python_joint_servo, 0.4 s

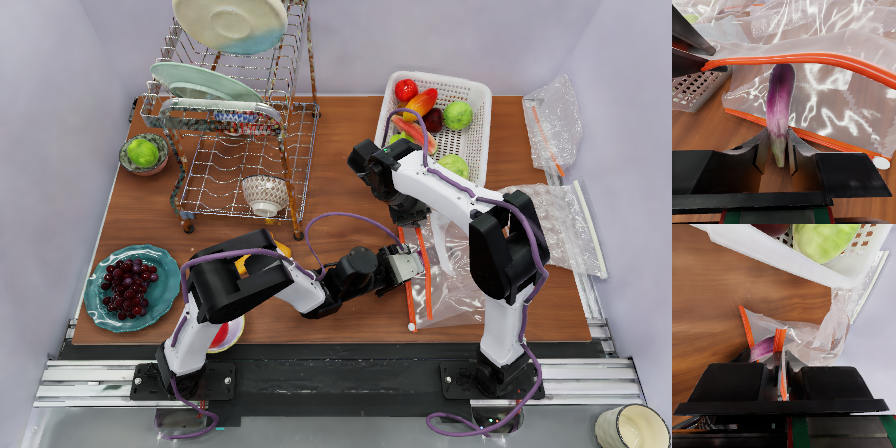R joints 36 111 90 -71 33 30, 309 -179 111, 28 -47 -84, 3 -87 50, 4. L joints -63 119 49 51 -2 16, 241 -142 28, 45 -83 -34, -89 -38 -25, 26. Camera -171 13 954, 49 -1 -87, 0 -100 1
right.servo_j([0.622, 1.938, 1.564, -1.245, 0.576, 0.527])
right.gripper.move(0.004)
left.servo_j([-1.103, 2.084, 0.853, 0.886, -0.030, 0.271])
left.gripper.move(0.026)

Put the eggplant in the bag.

right.servo_j([0.602, 1.907, 1.539, -1.210, 0.544, 0.509])
right.gripper.move(0.000)
left.servo_j([-1.117, 2.169, 0.960, 0.877, 0.006, 0.276])
left.gripper.move(0.000)
